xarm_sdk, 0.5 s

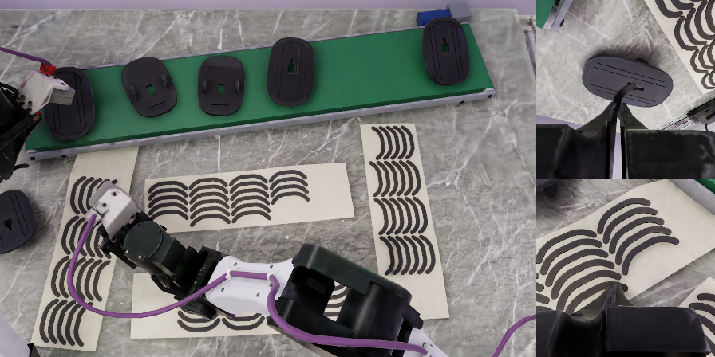R 269 235 20, 55 76 -34, 82 -57 5, 0. L 333 391 99, -17 -14 -98, -63 -75 21, 4. Camera 2 -5 863, 39 -1 -92, 3 -100 2
right.set_servo_cartesian([268.6, 235.4, 20.1, 171.9, -69.8, 62.9])
right.set_gripper_position(0)
left.set_servo_cartesian([332.7, 390.9, 98.6, 167.8, 2.2, -40.3])
left.set_gripper_position(41)

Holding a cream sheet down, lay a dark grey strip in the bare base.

right.set_servo_cartesian([267.5, 231.8, 13.4, 171.6, -68.1, 62.9])
left.set_servo_cartesian([321.9, 426.5, 67.9, 162.0, 0.7, -54.8])
left.set_gripper_position(0)
